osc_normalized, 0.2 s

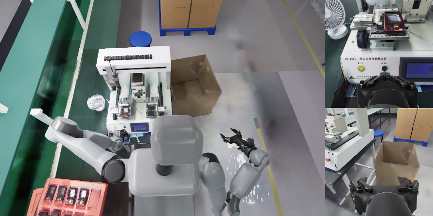R 294 -446 240, 74 33 -59, 39 -92 -2, 89. L 385 299 111, 67 0 -74, 0 -100 0, 0. Camera -135 4 1462, 46 -1 -89, -3 -100 -1

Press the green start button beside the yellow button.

[0.000, 0.000, 0.000, 0.000, 0.000, 0.000, -1.00, 0.039, 0.001, -0.017, 0.000, 0.000, 0.000, 1.00]
